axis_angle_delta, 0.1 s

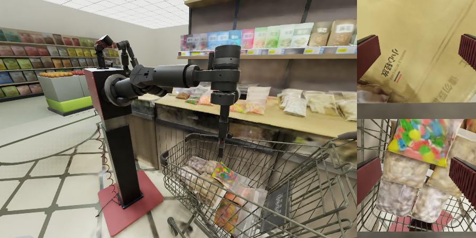R 348 -619 -150, 2 -5 -100, -86 -50 1, 78. L 379 449 151, 28 -3 -96, -65 -74 -17, 86. Camera -266 -973 360, 58 71 -40, 78 -63 0

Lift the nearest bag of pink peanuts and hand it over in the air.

right position: -0.2 2.6 4.1; rotation: -0.43 -0.15 0.89 8.5; gripper: 8.4
left position: 0.0 0.0 0.0
